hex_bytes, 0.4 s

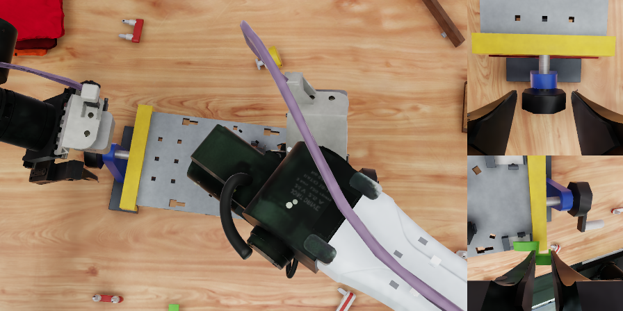R 99 599 81, 31 88 35, 95 -28 -14, 17. L -185 648 167, 70 71 -9, -12 -1 -99, 64. Camera 755, 0 97 24, 100 0 0

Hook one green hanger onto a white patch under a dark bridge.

7EB80F8107E47F37FAFFF8058087F580C7F37F0480
